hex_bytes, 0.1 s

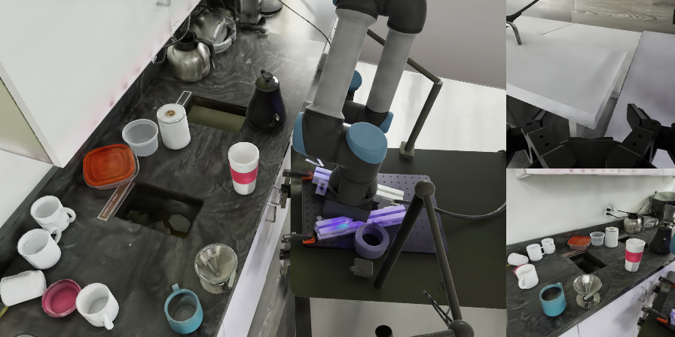R 259 1091 1200, -24 86 45, -24 40 -88, 85. Camera 1018, 0 78 63, 100 0 0

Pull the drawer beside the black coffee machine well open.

8418027E67F780E800001
